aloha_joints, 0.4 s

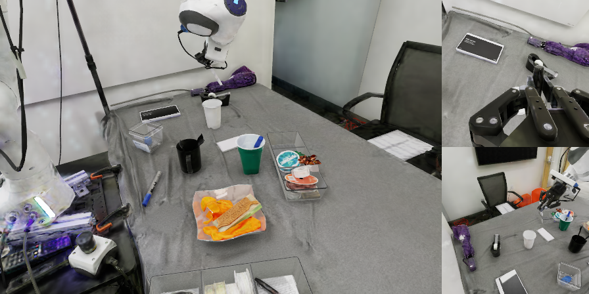R joints -7 18 12 -107 56 118 47, 628 213 320, 4 79 -61, 97 13 22, 15. Camera 242 -737 606, 33 76 -56, 90 -44 -6
[-0.124, 0.319, 0.202, -1.872, 0.986, 2.051, 0.825, 0.18]

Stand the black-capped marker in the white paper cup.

[-0.143, 0.584, 0.292, -1.780, 1.429, 2.080, 0.827, 0.00]
